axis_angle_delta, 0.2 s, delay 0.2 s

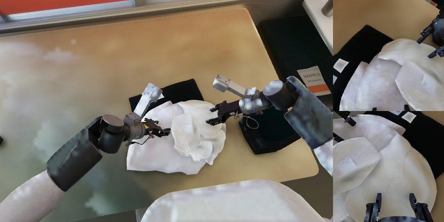R 392 -168 82, 17 58 -80, 81 -54 -22, 51. L 379 31 90, 25 -55 -79, -75 -63 20, 51. Camera 116 58 840, 39 -7 -92, -17 -98 0

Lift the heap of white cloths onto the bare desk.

right position: 0.0 0.0 -0.2; rotation: -0.36 0.48 0.80 0.1; gripper: 5.1
left position: 0.0 -0.1 -0.3; rotation: -0.68 -0.64 -0.36 0.5; gripper: 5.1
